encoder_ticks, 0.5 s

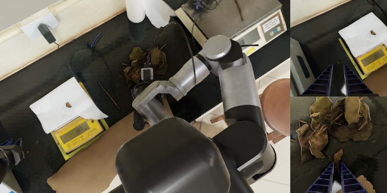R joints -72 -47 85 -126 -36 97 39, 348 -169 12, 50 -27 -82, -48 -88 0, 18. L joints 109 104 103 -124 102 30 91, 391 321 175, 54 -29 -79, -47 -88 0, 27. Camera 105 2 1014, 21 -14 -97, -54 -84 0
1231,1509,3019,614,1634,3157,2491,18,3292,3235,3222,640,3210,2391,3084,27

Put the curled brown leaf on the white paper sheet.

1184,1488,3011,579,1579,3171,2504,0,3292,3235,3222,640,3210,2391,3084,27
